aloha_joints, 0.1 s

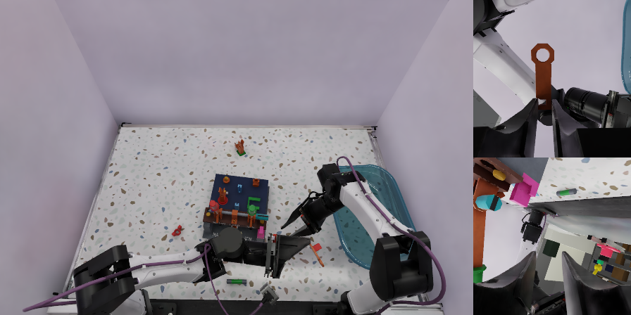R joints 10 92 68 -71 -40 52, 214 -132 158, -19 63 -76, -73 -61 -32, 29. L joints -67 88 44 48 31 105, 132 -144 293, -13 -99 6, 28 -10 -95, 17. Camera -94 14 996, 56 1 -83, 1 -100 -1
[-1.164, 1.536, 0.765, 0.841, 0.537, 1.840, 0.19, 0.170, 1.612, 1.180, -1.232, -0.705, 0.900, 0.34]

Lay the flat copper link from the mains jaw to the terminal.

[-1.146, 1.509, 0.684, 0.891, 0.504, 1.879, 0.01, 0.170, 1.612, 1.180, -1.232, -0.705, 0.899, 0.35]
